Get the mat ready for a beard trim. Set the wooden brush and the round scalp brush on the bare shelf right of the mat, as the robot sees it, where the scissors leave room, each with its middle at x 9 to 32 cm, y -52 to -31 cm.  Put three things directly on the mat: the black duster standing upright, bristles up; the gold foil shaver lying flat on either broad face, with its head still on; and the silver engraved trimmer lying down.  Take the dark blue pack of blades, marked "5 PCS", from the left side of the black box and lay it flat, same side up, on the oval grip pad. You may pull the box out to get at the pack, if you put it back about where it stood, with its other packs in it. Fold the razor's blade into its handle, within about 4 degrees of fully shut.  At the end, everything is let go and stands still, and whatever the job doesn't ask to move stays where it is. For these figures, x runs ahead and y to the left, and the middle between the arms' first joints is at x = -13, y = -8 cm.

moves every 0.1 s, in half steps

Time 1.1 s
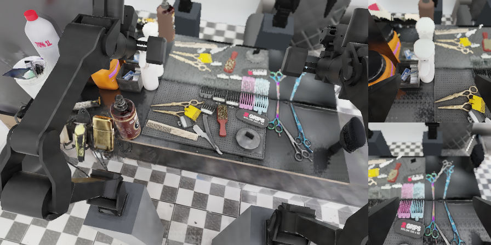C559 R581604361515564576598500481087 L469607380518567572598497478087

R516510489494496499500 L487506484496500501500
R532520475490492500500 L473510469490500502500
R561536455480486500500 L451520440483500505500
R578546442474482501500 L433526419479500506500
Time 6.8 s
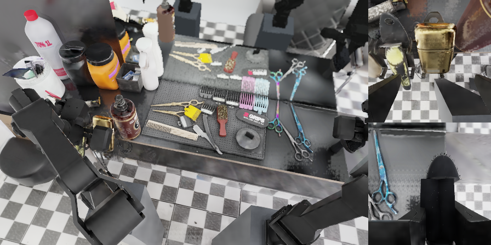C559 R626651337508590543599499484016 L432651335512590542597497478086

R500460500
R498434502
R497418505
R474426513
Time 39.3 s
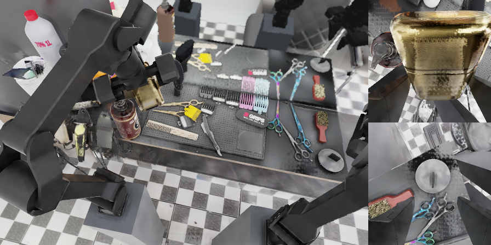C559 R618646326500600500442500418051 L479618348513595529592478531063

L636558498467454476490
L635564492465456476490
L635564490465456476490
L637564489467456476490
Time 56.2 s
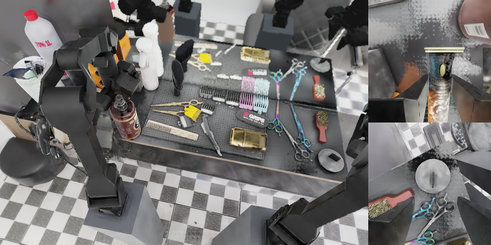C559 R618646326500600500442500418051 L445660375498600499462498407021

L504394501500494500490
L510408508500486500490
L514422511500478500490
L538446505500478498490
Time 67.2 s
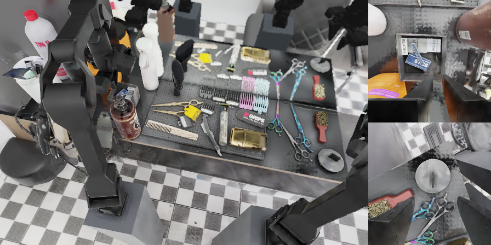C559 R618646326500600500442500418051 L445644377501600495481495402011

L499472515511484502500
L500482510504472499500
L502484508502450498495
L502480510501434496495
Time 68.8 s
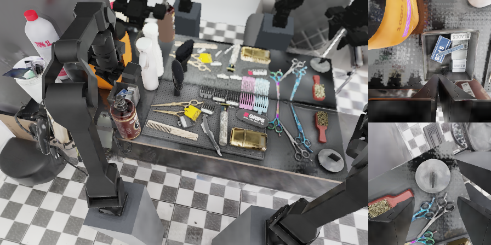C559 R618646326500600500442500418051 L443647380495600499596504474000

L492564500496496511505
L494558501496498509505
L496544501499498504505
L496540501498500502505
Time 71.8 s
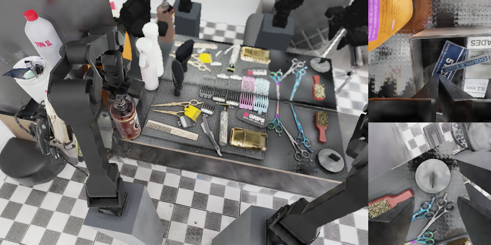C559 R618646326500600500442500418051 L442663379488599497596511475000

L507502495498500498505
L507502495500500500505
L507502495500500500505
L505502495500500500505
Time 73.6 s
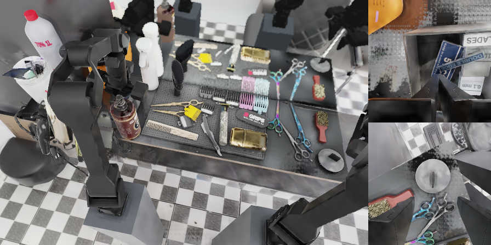C559 R618646326500600500442500418051 L445663376488599497596511475000

L507500495500500500505
L507500495500500500505
L505500497500500500505
L502500500500500500505
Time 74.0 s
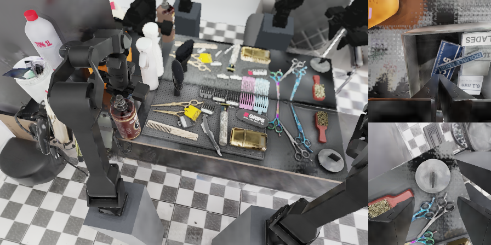C559 R618646326500600500442500418051 L446663376488599497596511475000

L502500500500500500505
L500498500500500500505
L500500500500500500505
L500498502502500500505
L502500502500500500505
L500500500500500500505
L500500500500500500505
L500500500500500500505
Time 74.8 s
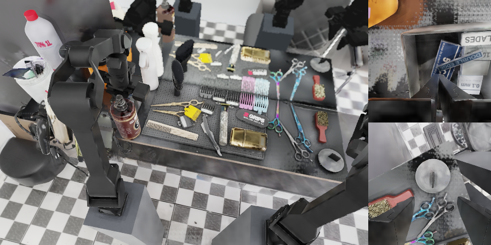C559 R618646326500600500442500418051 L446663375488599497596511475000

L500500500500500500505
L498496500500500500505
L498490500500500500505
L490490510503498505505
L479490518506496511505
L473492520507496513505
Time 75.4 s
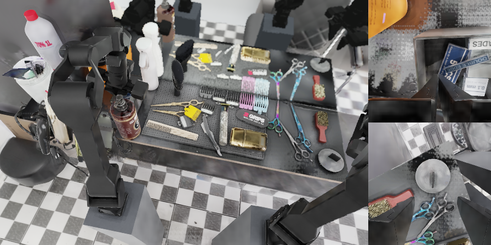C559 R618646326500600500442500418051 L444662377484599498596515476000

L475494517506496511505
L478498513503498505505
L479498508500500502505
L487502496500500500505
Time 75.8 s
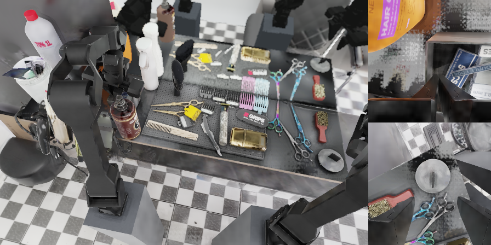C559 R618646326500600500442500418051 L439662379481598500596518478000

L495508487500500500505
L500512488500500500505
L501510496502500500505
L508504498502500500505
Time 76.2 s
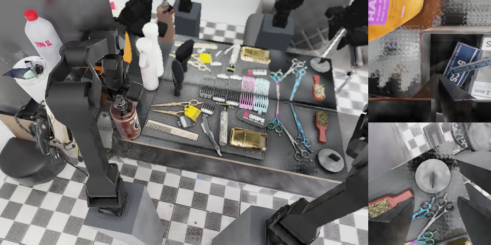C559 R618646326500600500442500418051 L439664377481598500596518478000

L512500500500500500505
L514500497500502502505
L514498499500502502505
L510500498500500500505
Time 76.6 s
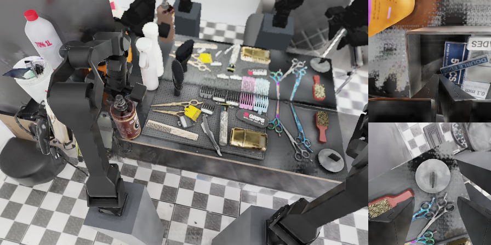C559 R618646326500600500442500418051 L442664377481598500596519477000

L502498502502498500505
L498492500500500500505
L498484498500500500505
L505486497499502494505
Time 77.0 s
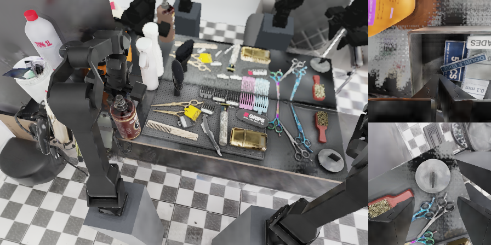C559 R618646326500600500442500418051 L442663377481598499596518478000

L514494497496504491505
L518498498496504489505
L516498497496504489505
L508498498499502494505
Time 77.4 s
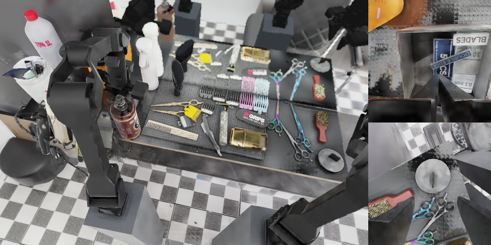C559 R618646326500600500442500418051 L445662376488599497596511476000

L504500499500502498505
L500500500500502500505
L498498500500500502505
L498498500500500502505
L501500504500500500505
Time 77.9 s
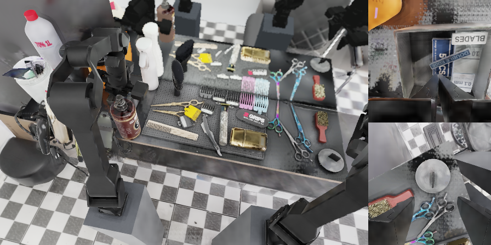C559 R618646326500600500442500418051 L445662376489599496596510475000

L503502505500500500505
L503504504500500500505
L500506502502500502505
L500504500500500500505
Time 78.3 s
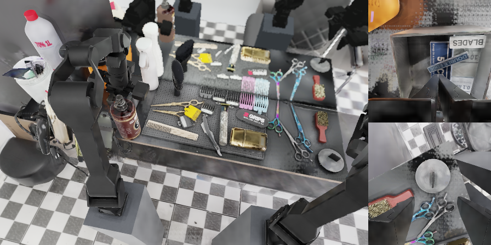C559 R618646326500600500442500418051 L446663376489599497596510475000

L500500500500500500505
L494500501500500500505
L492500500500500500505
L490500500500500500505
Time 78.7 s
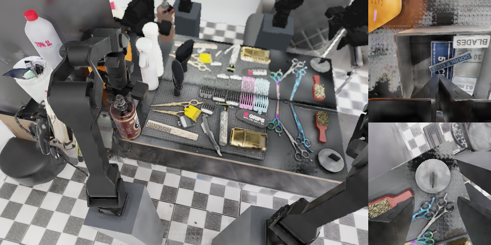C559 R618646326500600500442500418051 L445663376489599497596510475000

L490500500500500502505
L489500498500500502505
L489500498500500500505
L492500500500500500505
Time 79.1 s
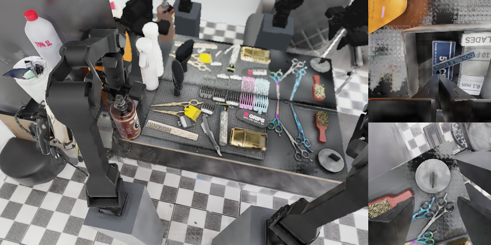C559 R618646326500600500442500418051 L443663376489599497596510476000

L496500501500500500505
L500494500500500500505
L500490500500500500505
L505492505507500496526
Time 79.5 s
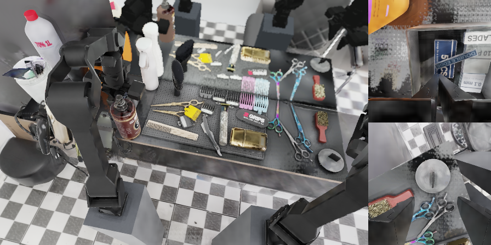C559 R618646326500600500442500418051 L443662376489599497596510476007

L510494510515500493526
L508496509511500496513
L501498504
hold
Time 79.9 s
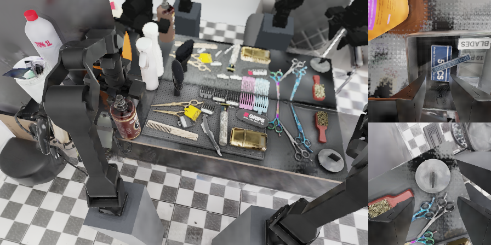C559 R618646326500600500442500418051 L444662377492600503597509476027

hold
hold
L505500503500500502500
L507502505501500506500
L505500503
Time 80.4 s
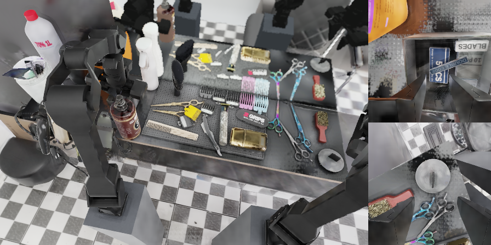C559 R618646326500600500442500418051 L445662378490599504596511476027

hold
L498506500
L498510500
L502508500500500502495
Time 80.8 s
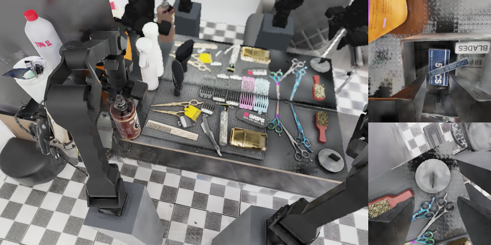C559 R618646326500600500442500418051 L445663378489599504596512476025

L504502499503498504495
L504500501503496504495
L504500501503494504500
L504498501503496504495
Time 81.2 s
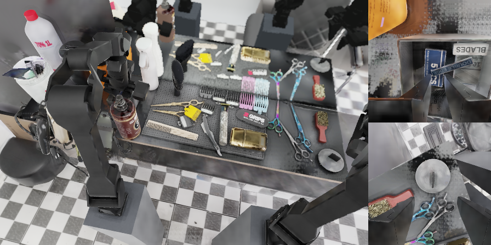C559 R618646326500600500442500418051 L445663378486599505597514479015

L506500499503496504500
hold
hold
hold
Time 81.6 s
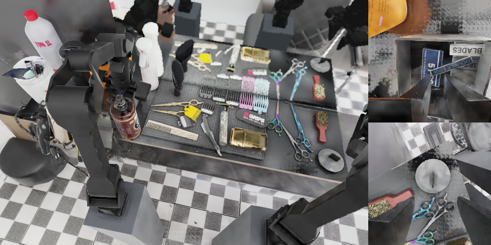C559 R618646326500600500442500418051 L446663378485599506597516481016

hold
L496498501
L494498499
L494500499498504498500
L496500499497506496500
L496502499497508496507
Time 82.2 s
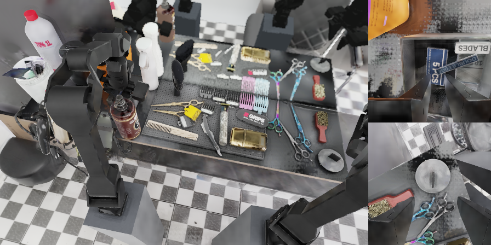C559 R618646326500600500442500418051 L445663378486599505596515478017

L496500499497508496507
L494500499497506496508
L494500499497506495500
L498502498497504496500
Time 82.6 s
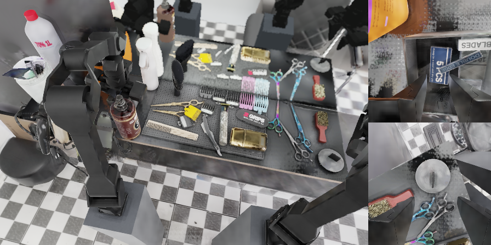C559 R618646326500600500442500418051 L444663378489599504596511473025

hold
L500504502500500498500
L500506500499500496500
L500508500499500494500
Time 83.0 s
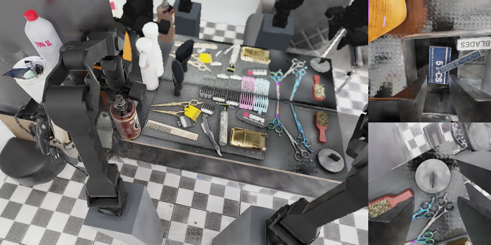C559 R618646326500600500442500418051 L444663378491600504596510473025

L500510500496500493500
L500506500497500496495
L500502500500500498495
L502500500500500500494
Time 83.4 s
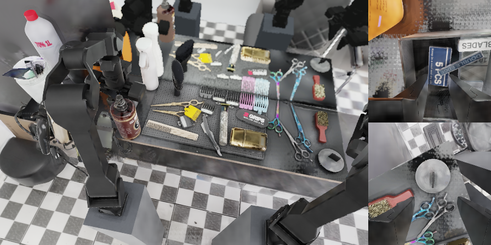C559 R618646326500600500442500418051 L444664378494600503596507473022

L502502500500500500494
L500502498500500500495
L500500500500500500494
L500500500500500500507
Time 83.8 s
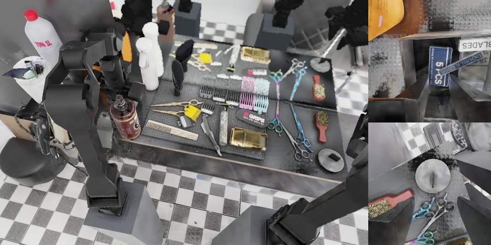C559 R618646326500600500442500418051 L444664378494600503596507473021

hold
hold
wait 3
L500494498
L498488498
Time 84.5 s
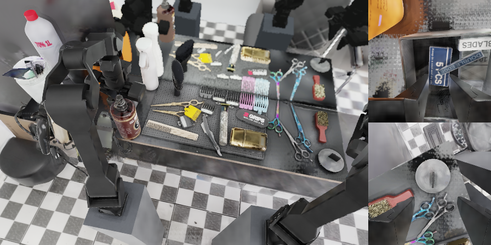C559 R618646326500600500442500418051 L444664377494600503596507473021

L495484497
L495482497
L493480497
L493480497
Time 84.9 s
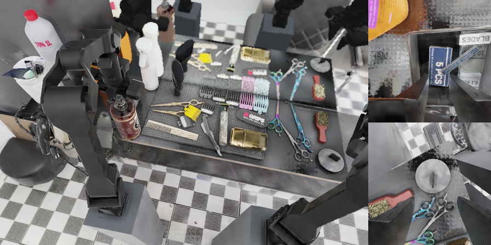C559 R618646326500600500442500418051 L443661377494600503596507473021

L493474497500500498500
L498468500499500496500
L498464500499500494500
L500464500
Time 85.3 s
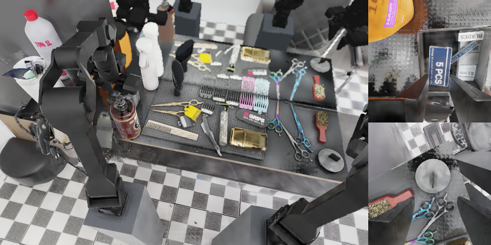C559 R618646326500600500442500418051 L442655377496600502596504473021

L498478500
L498492500
hold
hold
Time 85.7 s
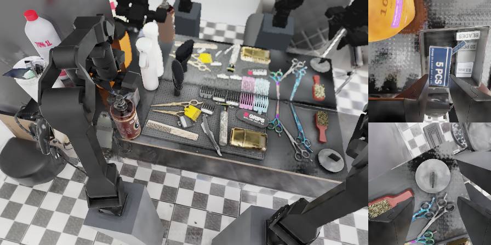C559 R618646326500600500442500418051 L442653377497600502596503473021

hold
L509506504501492494500
L520512508504486489500
L520516508504486489500
L514516507503490493500
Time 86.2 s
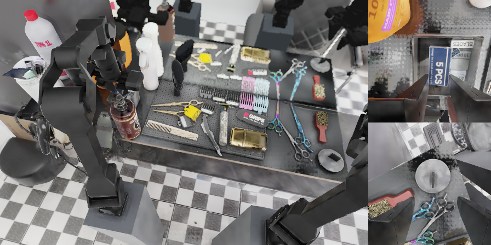C559 R618646326500600500442500418051 L445655378502600504598499481021

L509518506
L505522505
L502512510
L500504512
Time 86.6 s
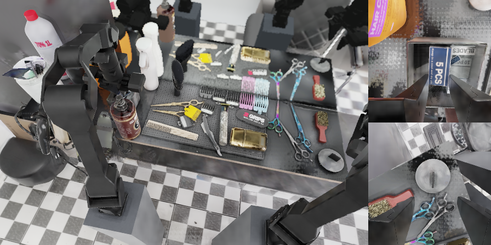C559 R618646326500600500442500418051 L446659379503600504598498482021

L501496516
L503498516
L503498518
L501498516
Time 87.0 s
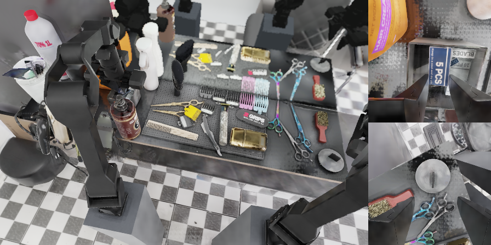C559 R618646326500600500442500418051 L446658383503600504598498482021

L500498510
L501498504
L497482496
L494466491
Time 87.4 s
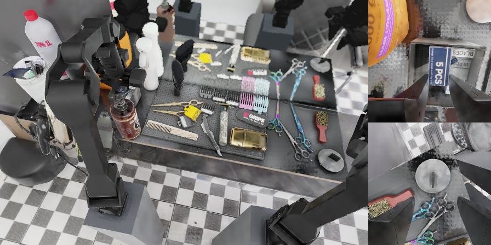C559 R618646326500600500442500418051 L446657383503600504598498482021

L494448489500504500500
L494440489498506500500
L496440493498510500500
L496442493498510500500
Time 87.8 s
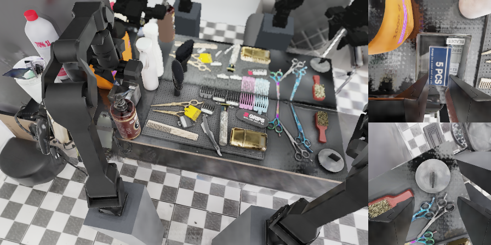C559 R618646326500600500442500418051 L445647382503600502598498479021

L497460496500520502500
L498478498500528502500
L500482500500550502500
L500478500498566502500
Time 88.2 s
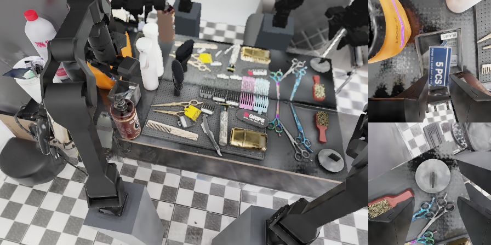C559 R618646326500600500442500418051 L445640381503600502588498453021

L500480498499578504500
L499484494499582504500
L498492492499584504500
L498498490499584504500
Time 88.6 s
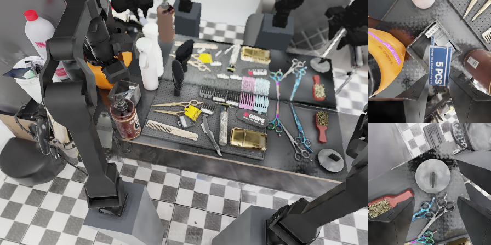C559 R618646326500600500442500418051 L445638380503600499548498412021

L497506486499582506500
L499514484499582506500
L497514484499572504500
L498514488501562504500
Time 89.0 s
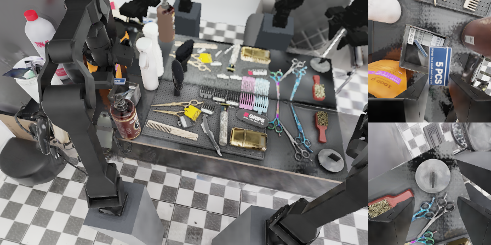C559 R618646326500600500442500418051 L445640377501600498496498400021

L498514488498540500500
L498514488496522499500
L501534473486510491500
L500556459479504486500
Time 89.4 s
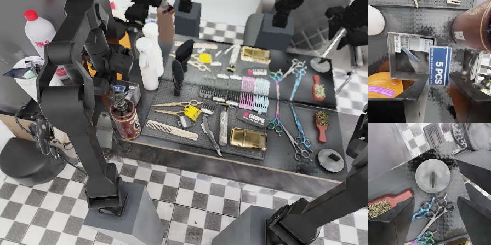C559 R618646326500600500442500418051 L445645373505600492481493402021

L500556459479502486500
L500544469484502489500
L501522485491502496500
L501508496
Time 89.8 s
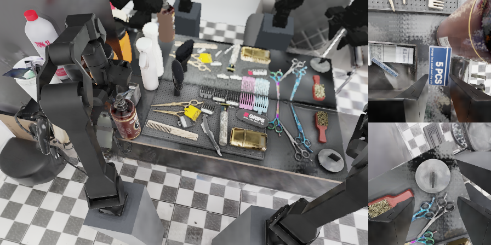C559 R618646326500600500442500418051 L445653367510598482479484404021

hold
hold
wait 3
L502512500499498496500
L504526499498498492500
